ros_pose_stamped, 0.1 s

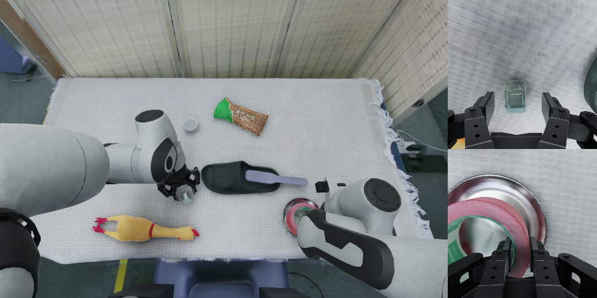R 305 -317 53, -1 0 -100, 6 -100 0, 17. L 377 115 34, -36 -17 -92, 43 -90 0, 50. Camera 194 -10 832, 40 0 -92, 3 -100 1
right_pose: {position: {x: 0.3052, y: -0.3174, z: 0.0527}, orientation: {x: 1.000, y: 0.030, z: -0.003, w: 0.001}}
right_gripper: {position: 0.0167}
left_pose: {position: {x: 0.3768, y: 0.1146, z: 0.0344}, orientation: {x: 0.956, y: 0.215, z: -0.196, w: 0.045}}
left_gripper: {position: 0.0496}

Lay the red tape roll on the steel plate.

right_pose: {position: {x: 0.3134, y: -0.3238, z: 0.0467}, orientation: {x: 0.999, y: 0.038, z: 0.002, w: 0.001}}
right_gripper: {position: 0.0003}
left_pose: {position: {x: 0.3734, y: 0.1162, z: 0.0315}, orientation: {x: 0.957, y: 0.218, z: -0.186, w: 0.042}}
left_gripper: {position: 0.0498}
